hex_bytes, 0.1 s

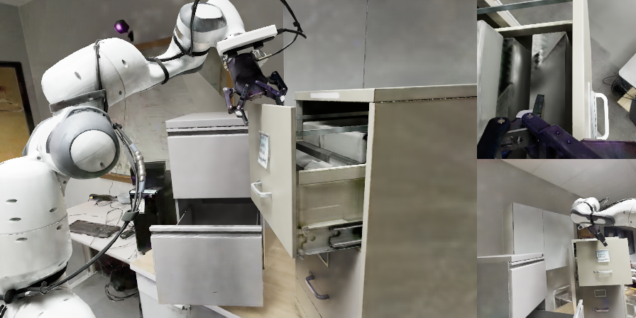R 61 61 664, 31 84 -46, -95 26 -17, 88. Camera 772, -1 23 97, 100 5 0

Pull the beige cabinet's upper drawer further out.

8047FE8027FE808800000
